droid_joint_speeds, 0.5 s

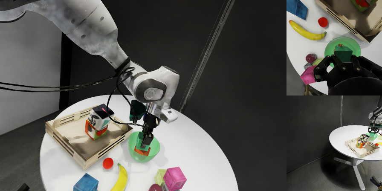R joints -17 52 -20 -78 18 126 24, 622 -379 90, -2 1 -100, 91 41 -2, 48. Camera 124 -462 526, 88 26 -40, 38 -88 27

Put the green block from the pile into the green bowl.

[0.00, 0.01, 0.00, 0.01, 0.00, -0.01, 0.00, 0.91]
